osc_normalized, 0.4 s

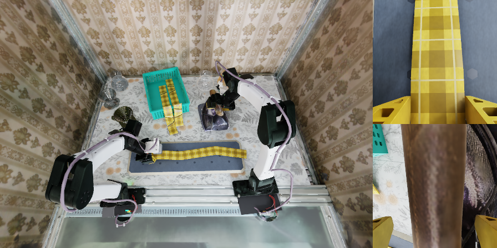R 390 -174 104, 14 35 -92, 4 -94 -35, 75. L 185 162 34, -3 -50 -87, -100 5 1, 44. Camera -124 1 852, 50 -1 -87, -7 -100 -3

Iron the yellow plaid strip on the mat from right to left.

[-0.066, -0.086, 0.259, -0.012, -0.004, 0.039, -0.62, -0.006, 0.034, 0.070, 0.001, 0.002, -0.001, -0.33]
